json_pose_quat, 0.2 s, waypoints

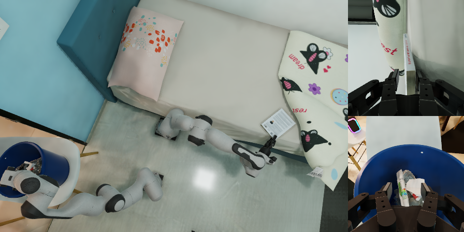R -649 -395 569, -70 -7 -71, -9 100 -1, 51. L 756 333 230, 32 95 -1, -2 0 -100, 28. Camera 151 -154 1742, -9 27 -96, 95 31 0
{"right": {"position": [-0.649, -0.395, 0.569], "rotation": [0.381, 0.043, -0.923, 0.021], "gripper": 0.051}, "left": {"position": [0.756, 0.333, 0.230], "rotation": [0.697, -0.698, 0.123, -0.107], "gripper": 0.028}}

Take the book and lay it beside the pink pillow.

{"left": {"position": [0.764, 0.332, 0.226], "rotation": [0.696, -0.696, 0.126, -0.122], "gripper": 0.000}}
